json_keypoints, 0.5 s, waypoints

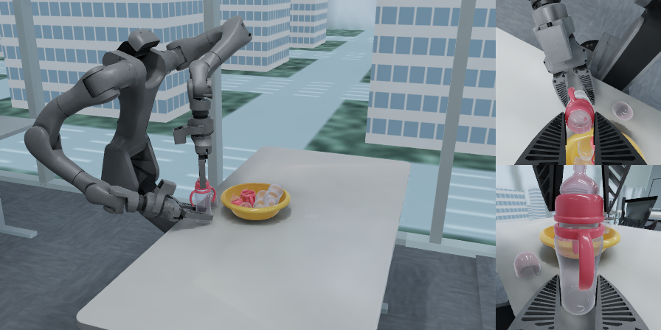R 274 -99 27, 69 64 -34, 69 -73 1, 65. L 268 -105 156, 0 0 -100, -45 89 0, 49. Camera 1001 -1674 848, -32 88 -34, 94 34 0
{"right": {"points": [192.1, -176.5, 68.0, 245.2, -68.4, 27.0, 303.4, -129.9, 27.8]}, "left": {"points": [267.2, -104.7, 275.8, 251.9, -74.1, 155.7, 283.4, -135.9, 156.0]}}

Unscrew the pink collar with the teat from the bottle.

{"right": {"points": [191.0, -176.9, 66.5, 250.0, -75.3, 25.1, 295.9, -123.7, 25.5]}, "left": {"points": [267.1, -104.8, 285.6, 247.0, -81.2, 165.5, 288.1, -128.8, 165.8]}}
